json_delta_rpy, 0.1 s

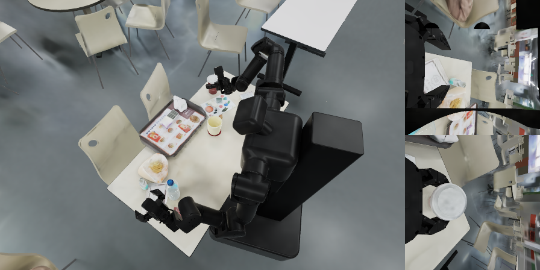R 375 -581 69, 55 -54 -64, -70 -72 0, 76. L 480 336 114, 78 -24 -59, -27 -96 2, 108. Camera 92 585 1312, 15 -50 -85, -96 -29 0

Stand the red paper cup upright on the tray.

{"right": {"position": {"x": -0.1, "y": 0.2, "z": 6.1}, "grip": 0.69}}
